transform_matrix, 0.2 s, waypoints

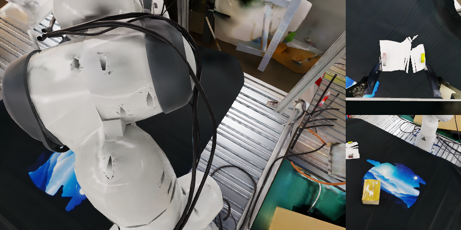R 434 397 165, 2 2 -100, 68 -73 0, 80. Camera 12 -28 859, 33 25 -91, 55 -83 -3
matrix: 0.730 0.683 0.021 0.434 0.683 -0.730 0.015 0.397 0.026 0.003 -1.000 0.165; gripper: 0.080

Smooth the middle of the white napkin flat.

matrix: 0.729 0.684 0.028 0.436 0.684 -0.730 0.019 0.398 0.033 0.005 -0.999 0.166; gripper: 0.081
